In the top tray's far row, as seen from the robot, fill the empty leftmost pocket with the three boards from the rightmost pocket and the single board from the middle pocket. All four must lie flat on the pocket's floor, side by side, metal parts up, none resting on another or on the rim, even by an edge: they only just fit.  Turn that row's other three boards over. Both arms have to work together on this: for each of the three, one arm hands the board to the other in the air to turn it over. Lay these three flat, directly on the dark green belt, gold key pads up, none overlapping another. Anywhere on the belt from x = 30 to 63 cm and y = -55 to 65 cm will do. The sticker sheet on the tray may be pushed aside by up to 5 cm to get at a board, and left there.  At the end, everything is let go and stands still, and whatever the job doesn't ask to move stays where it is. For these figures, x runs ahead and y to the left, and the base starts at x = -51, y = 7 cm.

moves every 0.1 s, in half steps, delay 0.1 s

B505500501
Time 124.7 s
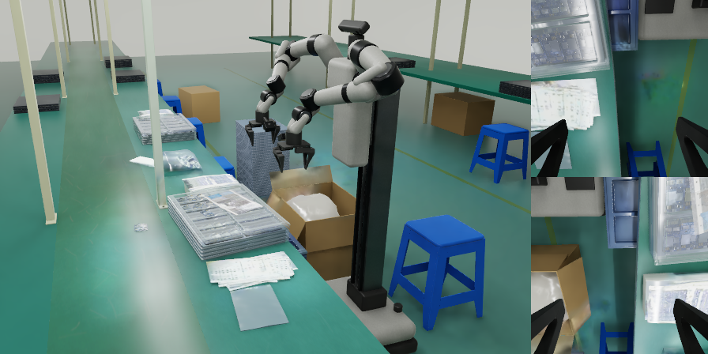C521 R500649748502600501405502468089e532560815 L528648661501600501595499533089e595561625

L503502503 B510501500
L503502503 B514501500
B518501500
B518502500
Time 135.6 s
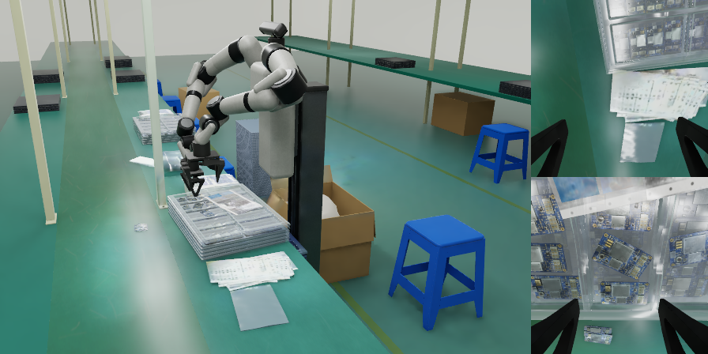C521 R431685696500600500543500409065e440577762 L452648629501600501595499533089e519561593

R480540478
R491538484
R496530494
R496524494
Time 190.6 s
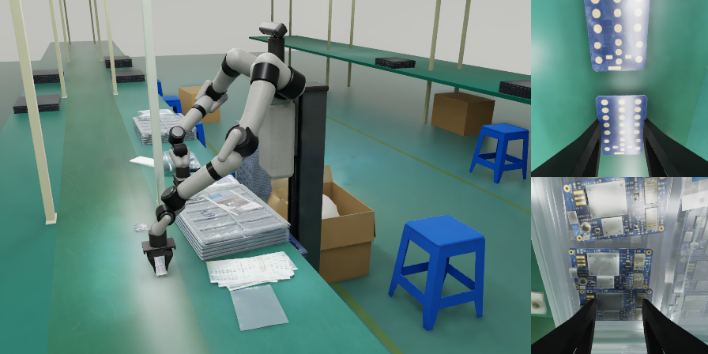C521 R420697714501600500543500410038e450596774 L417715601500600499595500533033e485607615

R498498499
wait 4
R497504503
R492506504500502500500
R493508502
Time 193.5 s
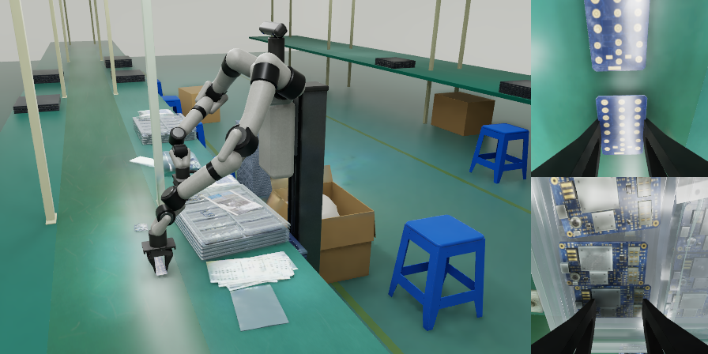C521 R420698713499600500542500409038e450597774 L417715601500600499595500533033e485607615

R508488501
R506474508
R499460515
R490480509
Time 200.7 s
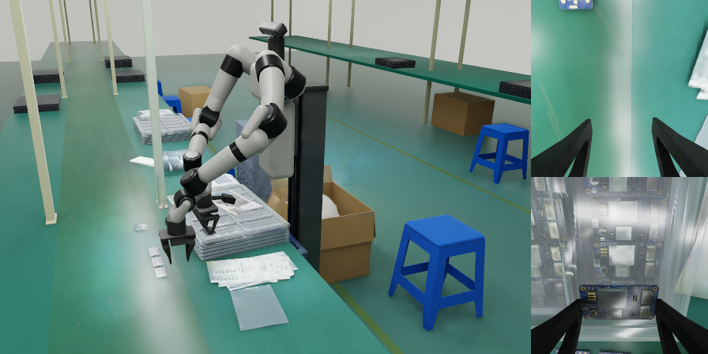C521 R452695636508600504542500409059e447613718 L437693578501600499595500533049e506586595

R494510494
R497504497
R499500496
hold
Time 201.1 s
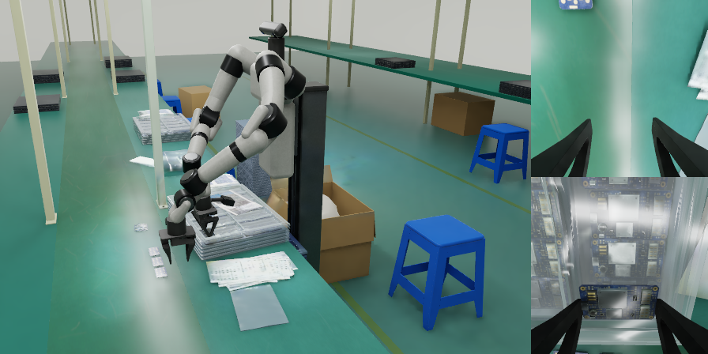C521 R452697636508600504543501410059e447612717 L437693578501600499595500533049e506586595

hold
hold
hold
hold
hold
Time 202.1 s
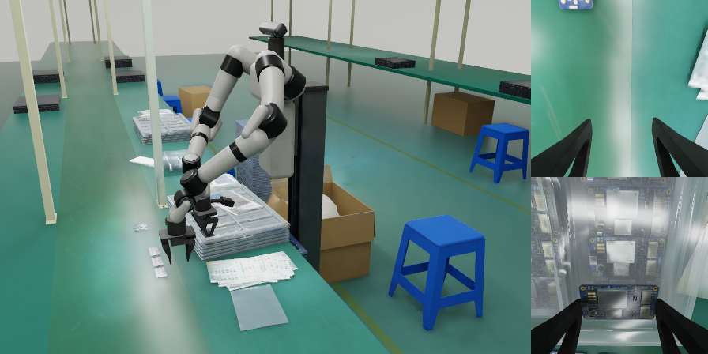C521 R451698636508600504543500410059e447613716 L437693578501600499595500533049e506586595

R499500496
hold
hold
hold
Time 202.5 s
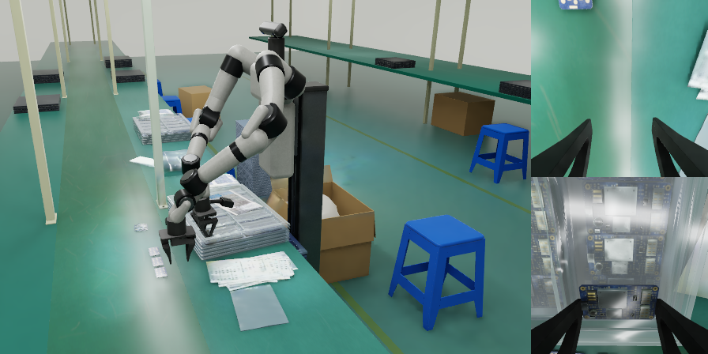C521 R451698635508600504543500410059e447613715 L437693578501600499595500533049e506586595

hold
R500500500501502498514
R500500500501502498506
hold
hold
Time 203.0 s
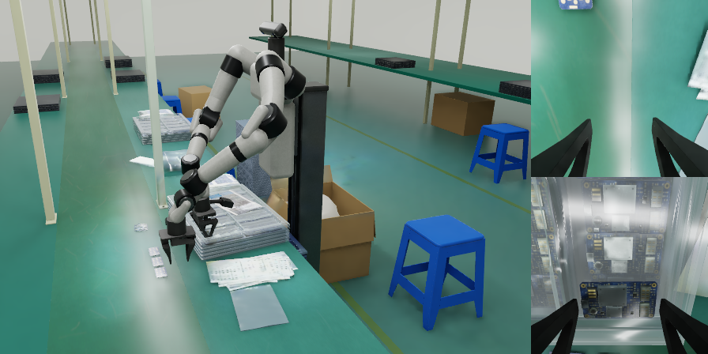C521 R451698635508600503543500410066e447613715 L437693578501600499595500533049e506586595

hold
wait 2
R491492497
R484486492
R482470492
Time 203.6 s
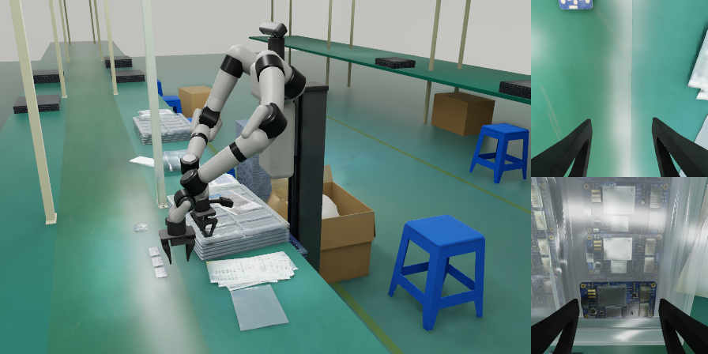C521 R450697635509600504543499409065e447612715 L437693578501600499595500533049e506586595

R482458492
R480450516
R477448543501500504500
R466474592502502507500
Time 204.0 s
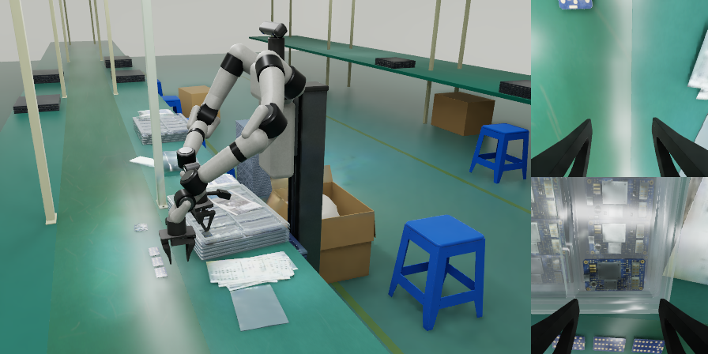C521 R449688634510599502543498410065e445609719 L437693578501600499594500533049e506586595

R464496623502502507500
R466510643e477454617
R464508642502502505500e482442612
R461500639500502506500
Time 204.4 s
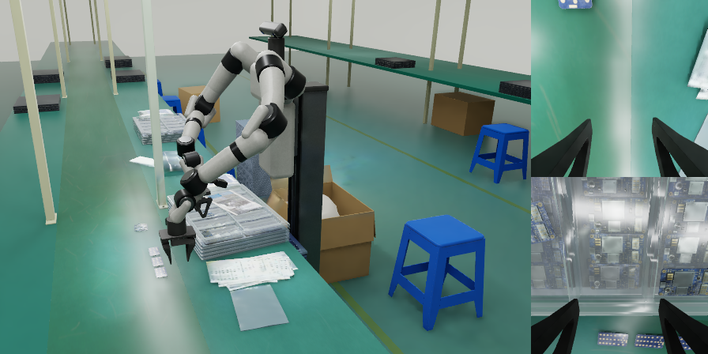C521 R444687657508600502543499410065e440603738 L437693578501600499594500533049e506586595

R463498638500502506500
R464504642502502507500
R468502641500500506500
R469500639
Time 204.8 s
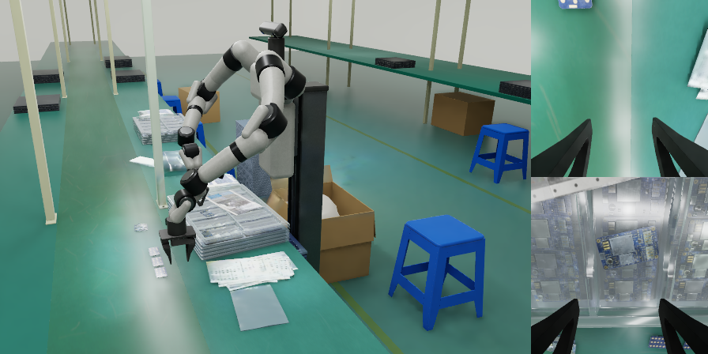C521 R438687683505600500542498409065e441592759 L437693578501600499594500533049e506586595

R468498641502500505500
R472498630502500507500
R476498619
R480506595
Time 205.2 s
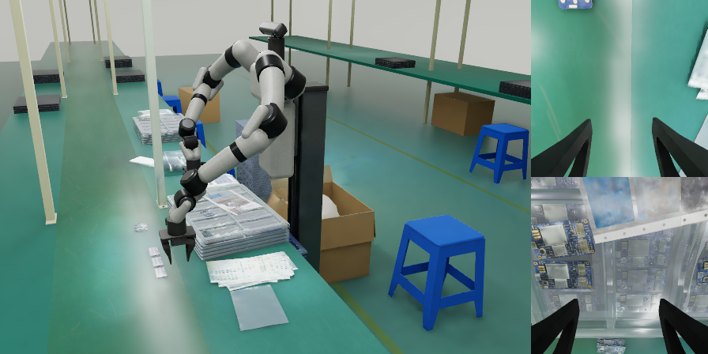C521 R432687708501600500542499409065e446581773 L437693578501600499594500533049e506586595

R478514575501500503500
R483526538
R488534511
R494532498
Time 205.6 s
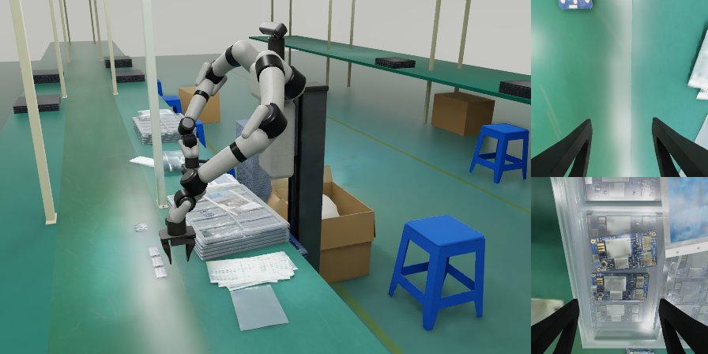C521 R428690721500600501542501409065e449578777 L437693578501600499594500533049e506586595

R494522487
R494512494
R496504499
hold
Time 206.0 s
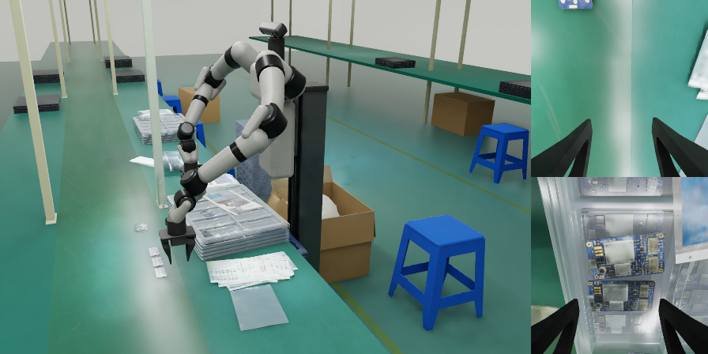C521 R427694720501600501542501409065e448582775 L437693578501600499594500533049e506586595

hold
hold
R497504497497500501473
R495510496497500501473
R495516496500500500486
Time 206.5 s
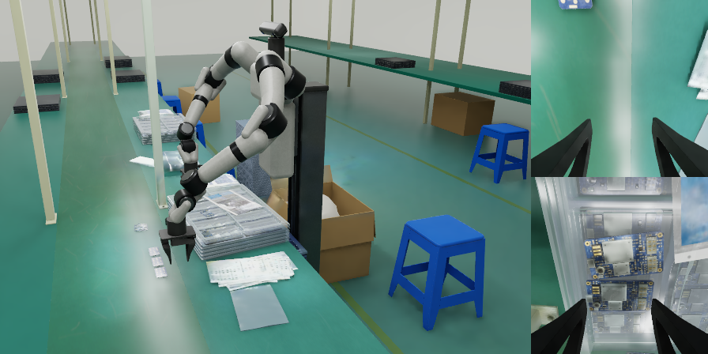C521 R427695720501600500542500409045e448582775 L437693578501600499594500533049e506586595

R493518496
R495512496
R498508499
R505506498
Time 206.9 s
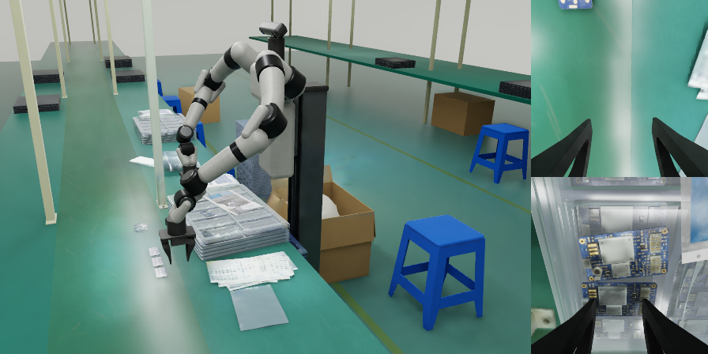C521 R426697719501600500542500409038e448584774 L437693578501600499594500533049e506586595

R510504495
R516504495
R516504495
R515504499
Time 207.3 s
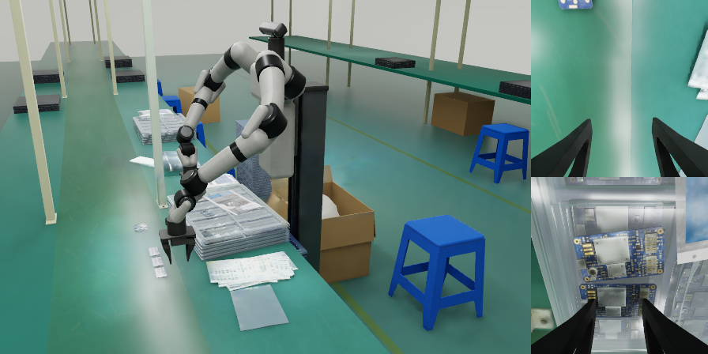C521 R427698718500600500542500409038e448585774 L437693578501600499594500533049e506586595

R510504501
R511496504
R513490506
R512476508
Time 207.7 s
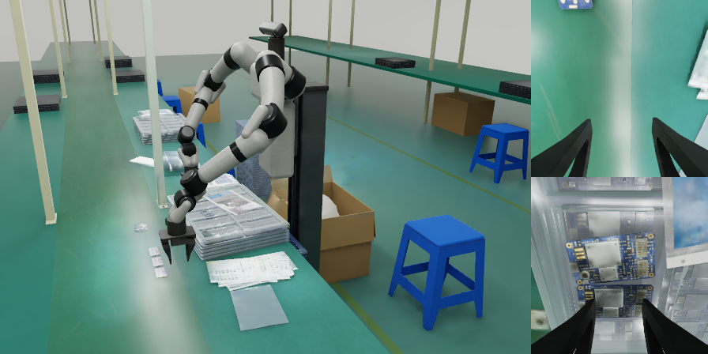C521 R428697717501600500543499410038e448585774 L437693578501600499594500533049e506586595

R504464512
R494482506
R488510504
R491520501
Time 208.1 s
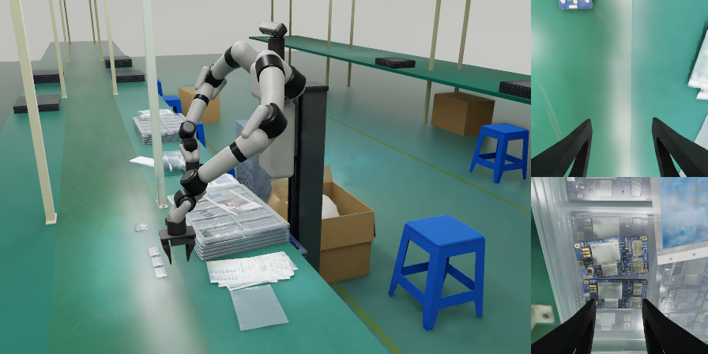C521 R429693718500600500543500410038e449582776 L437693578501600499594500533049e506586595

R496518494
R496508494
R496504499
hold
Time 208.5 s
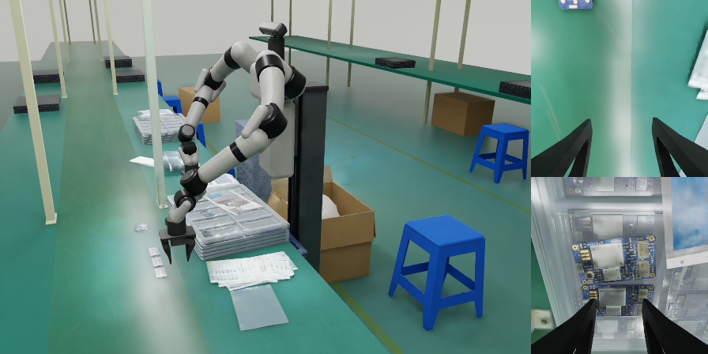C521 R428696718501600500542500409038e448584774 L437693578501600499594500533049e506586595

hold
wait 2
R498500499499500502528
R498500499499500502528
R498502499500500500517
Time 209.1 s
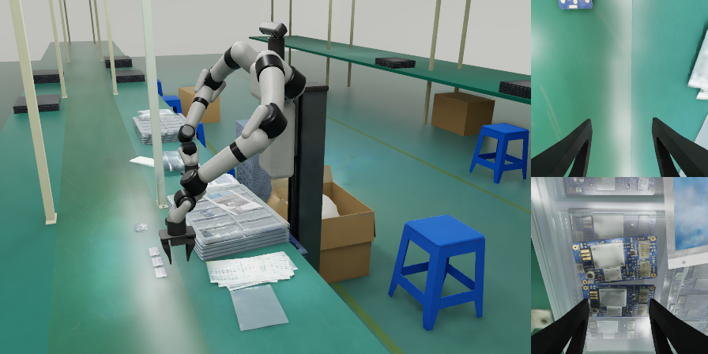C521 R428696718500600500543500410056e448584774 L437693578501600499594500533049e506586595

R496506499
R494508498
R497508497
R498506499
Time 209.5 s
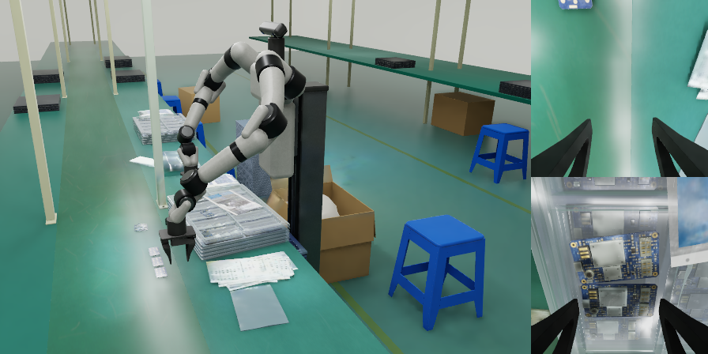C521 R427697718500600500542500409066e448585774 L437693578501600499594500533049e506586595

R500504500
R500504500
hold
hold
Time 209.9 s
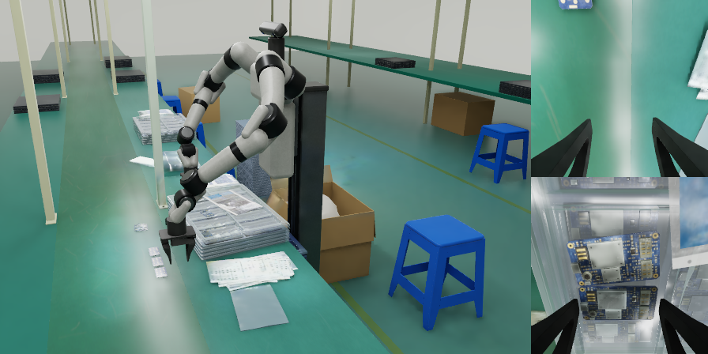C521 R427698718500600500542500409066e447585773 L437693578501600499594500533049e506586595

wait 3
R500500500500500500489
R500502500500500500489
R500500500500500500493
R500500500500500500495
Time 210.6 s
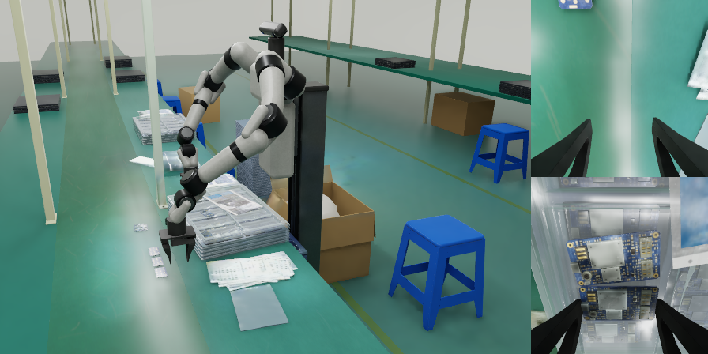C521 R427698718500600500542500409059e447586773 L437693578501600499594500533049e506586595

R500500500500500500495
R499500502500500500495
R492494497500500500505
R486486493
R482470492
R482456492
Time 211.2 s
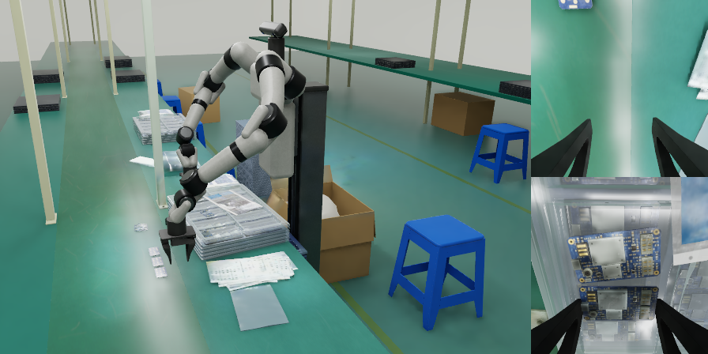C521 R426697717501600500543500410059e447585773 L437693578501600499594500533049e506586595

R495446473
R509444456
R532464424501500498500
R548484404
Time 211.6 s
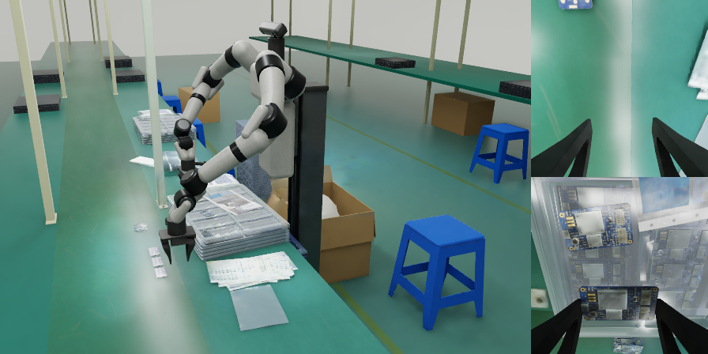C521 R426688711500600501542501409059e446582772 L437693578501600499594500533049e506586595

R566494383499498496500
R574496377500498494500
R571498379500500494500
R573498379500500494500
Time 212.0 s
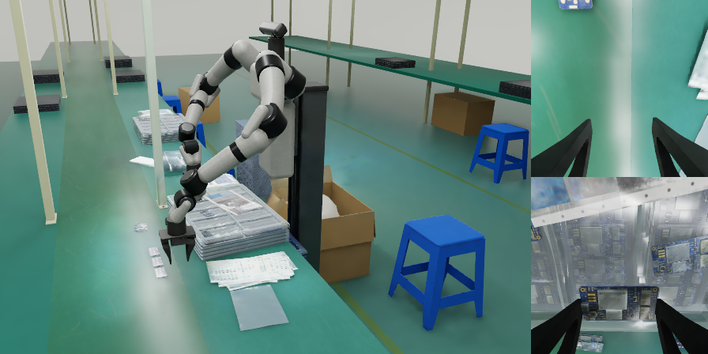C521 R438687686502600502542501409059e442591761 L437693578501600499595500533049e506586595

R573498381
R572498383502500494500
R573498386502498494500
R571496385502498494500
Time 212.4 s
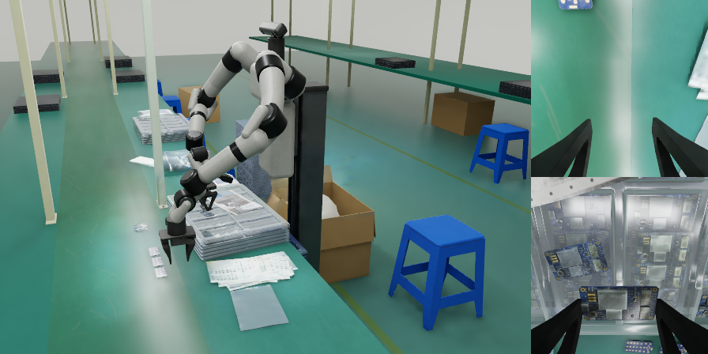C521 R449687666504600503542501409059e441601747 L437693578501600499595500533049e506586595

R565496397500500494500
R556496409e508518414
R540502433501500496500e506506428
R526506448
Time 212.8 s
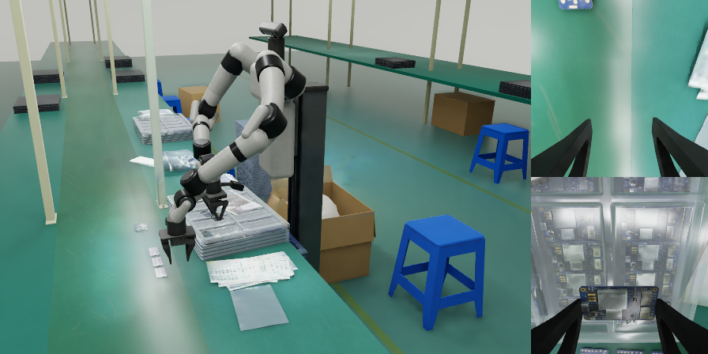C521 R461687645508600503543500410059e443609730 L437693578501600499595500533049e506586595

R510518465
R503530478
R495530490
R494522494
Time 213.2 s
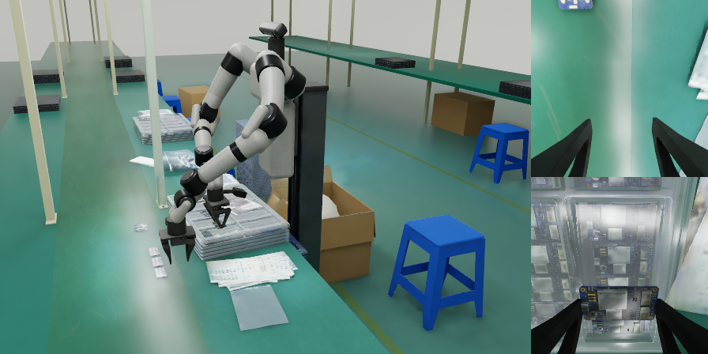C521 R462692640508600504542500409059e445610723 L437693578501600499595500533049e506586595

R494512492
R498510493
R497510497
R497512497
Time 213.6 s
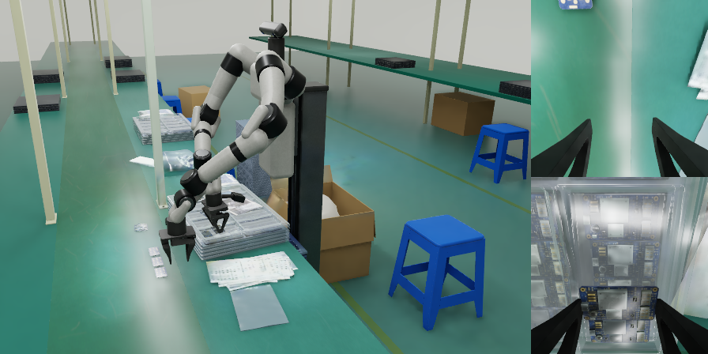C521 R460695640508600504542500409059e446611721 L437693578501600499595500533049e506586595

R498506495
hold
R501496496
hold
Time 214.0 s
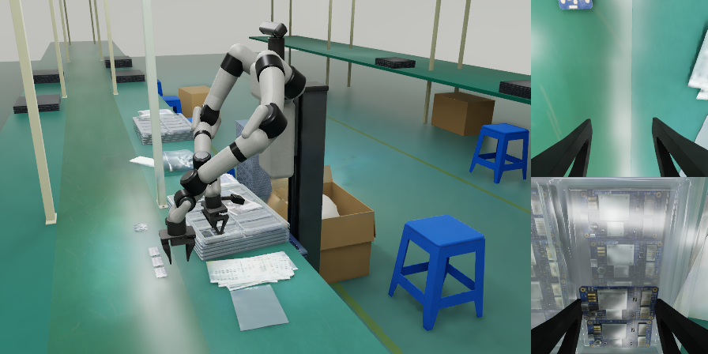C521 R460697639508600504542500409059e446612720 L437693578501600499595500533049e506586595

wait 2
R498502499
R498506499
R497506497
R498508499
R497504497
R496502499
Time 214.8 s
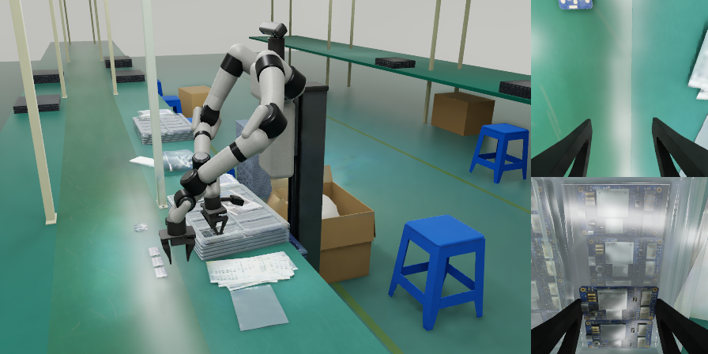C521 R459698639508600504542500409059e446612720 L437693578501600499595500533049e506586595

hold
hold
hold
hold
R500500500500500500514
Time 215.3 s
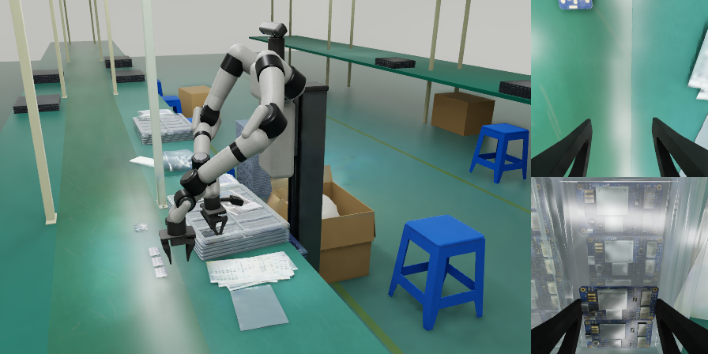C521 R459698639508600504542500409059e446612719 L437693578501600499595500533049e506586595

R500500500500500500506
hold
hold
hold
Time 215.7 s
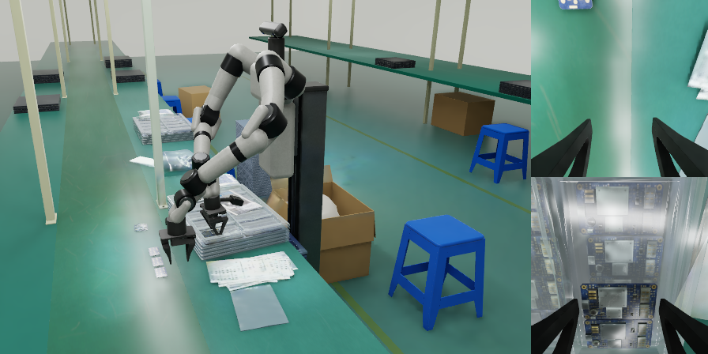C521 R459698639508600504542500409066e446612719 L437693578501600499595500533049e506586595

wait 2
R491492495
R482486492
R482470492
R487460495
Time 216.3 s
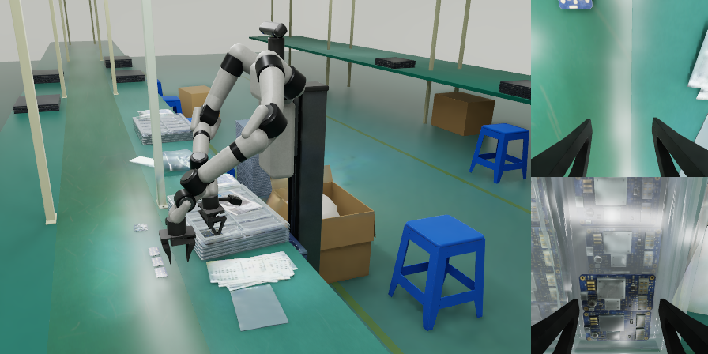C521 R457696638508600503542500409065e446611719 L437693578501600499595500533049e506586595

R487450519
R483450545502498501500
R471474591503498503500
R470494619502498505500
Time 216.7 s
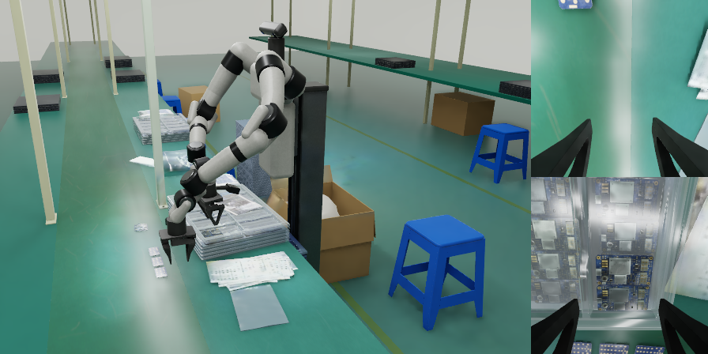C521 R455686641508600502545498411065e442606726 L437693578501600499594500533049e506586595

R473506639503498503500
R472508643501498503500
R466502641501496504500
R469502644502496505500e503426596
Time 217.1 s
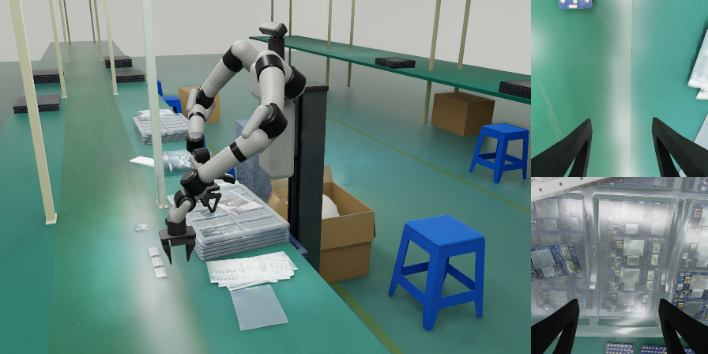C521 R450686669506600501547498412065e440596748 L437693578501600499594500533049e506586595

R473502641502496505500e512424589
R471498640501496504500
R471498638501496504500
R475500641501498504500
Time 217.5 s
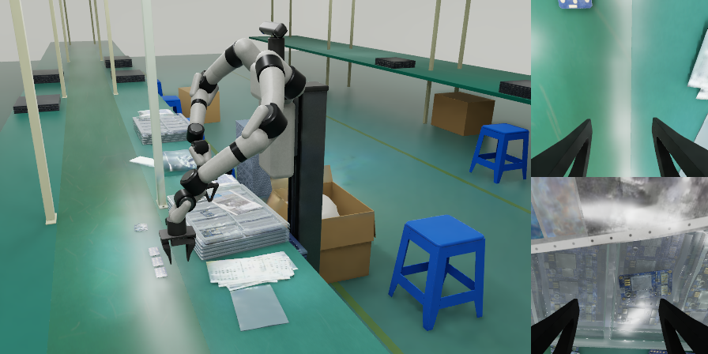C521 R445687692503600500550499414065e442584764 L437693578501600499594500533049e506586595

R478498630501498503500
R480498620501498503500
R481506593501498503500
R485514573501498503500
